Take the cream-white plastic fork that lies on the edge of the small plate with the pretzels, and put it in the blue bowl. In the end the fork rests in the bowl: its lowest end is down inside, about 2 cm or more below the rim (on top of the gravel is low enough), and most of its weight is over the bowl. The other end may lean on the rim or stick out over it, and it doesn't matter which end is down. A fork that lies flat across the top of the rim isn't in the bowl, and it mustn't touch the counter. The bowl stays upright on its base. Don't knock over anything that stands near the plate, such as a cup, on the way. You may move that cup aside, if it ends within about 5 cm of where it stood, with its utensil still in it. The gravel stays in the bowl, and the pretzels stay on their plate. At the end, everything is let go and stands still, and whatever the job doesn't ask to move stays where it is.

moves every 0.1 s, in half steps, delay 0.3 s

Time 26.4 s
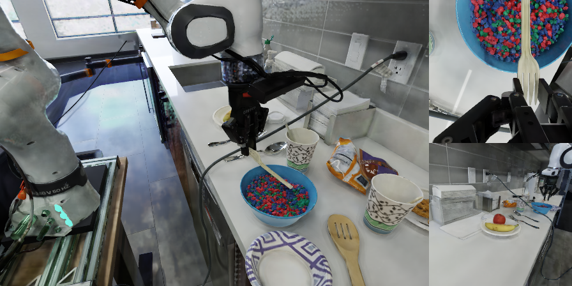C532 R517584371509599489425499433023e410459366

hold
R498520504
R498536507
R499544508500502500490
R498548510
R496546508
R495538507
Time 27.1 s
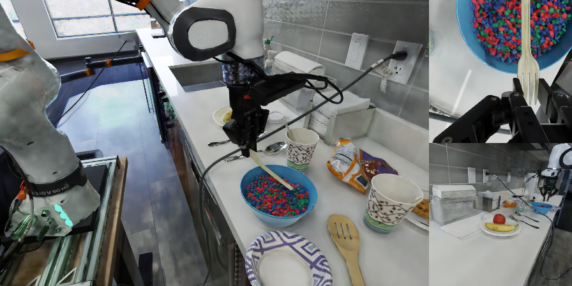C532 R517588371508599489426499433023e413460366

R494532505
R493526503
R493524503
R493518503500506497490
